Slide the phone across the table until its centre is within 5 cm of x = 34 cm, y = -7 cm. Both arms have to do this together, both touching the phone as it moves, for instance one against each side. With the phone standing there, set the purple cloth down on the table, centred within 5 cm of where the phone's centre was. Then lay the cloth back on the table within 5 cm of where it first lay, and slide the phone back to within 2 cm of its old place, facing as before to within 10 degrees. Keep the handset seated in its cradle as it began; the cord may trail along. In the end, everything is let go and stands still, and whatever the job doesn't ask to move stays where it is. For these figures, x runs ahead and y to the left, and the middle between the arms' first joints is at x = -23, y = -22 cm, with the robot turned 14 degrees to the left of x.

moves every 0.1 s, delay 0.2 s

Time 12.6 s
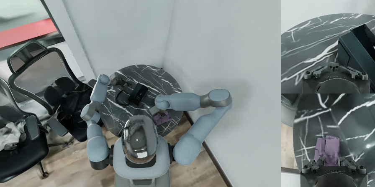C562 R533818362505600502447501585034e605695346 L479827447573565522529499404000e415758343

R478531536
R487530549e465511520
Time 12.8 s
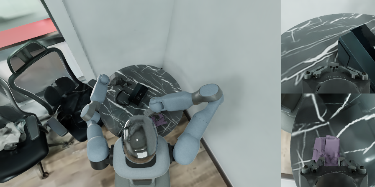C562 R524822363505600502445501584034e595695353 L479827447573565522529499404000e415758343

R491523556500501500471e468507516
R497516559501502499473
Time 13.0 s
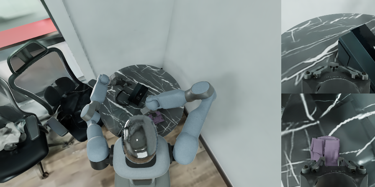C562 R519830374504600501445502584029e585697358 L479827447573565522529499404000e415758343

R498516551501502499473
R498512537501501500473
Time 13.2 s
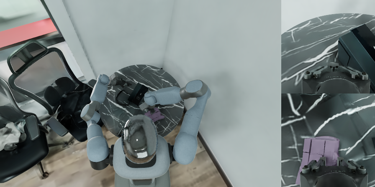C562 R518833385505600501446501584028e580699360 L479827447573565522529499404000e415758343

R499508525
R500503512
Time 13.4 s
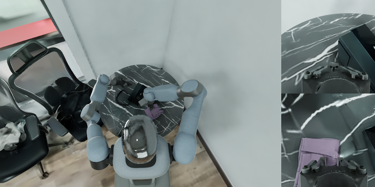C562 R518835391505600502446501584028e578701361 L479827447573565522529499404000e415758343

R501501504
hold
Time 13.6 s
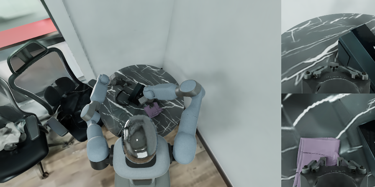C562 R518836394505600502447501585028e577702362 L479827447573565522529499404000e415758343

hold
R499500502500500499516
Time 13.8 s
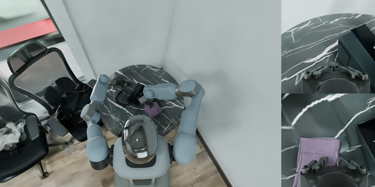C562 R518836394505600502447501585028e577702362 L479827447573565522529499404000e415758343

R498500504500500499516
R498493503500500500513
R500486501
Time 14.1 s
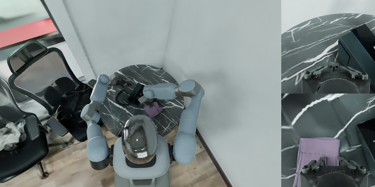C562 R517836395506600502447501585039e576702362 L479827447573565522529499404000e415758343

R499473501
R499465501
